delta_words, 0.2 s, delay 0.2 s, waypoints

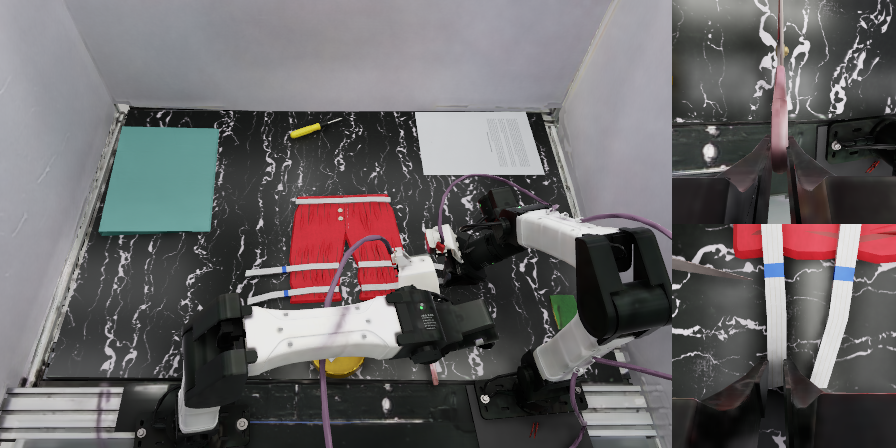R 246 923 441, -68 73 -7, -8 2 100, 12. L 169 805 275, 18 84 52, 97 -25 7, 9. Camera 945, 2 85 53, 100 -2 0

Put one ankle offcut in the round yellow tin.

R left 2 up 24 away 4 tipaway 1 cw 1 tipright 1 close 12 L right 0 tipnear 1 close 9
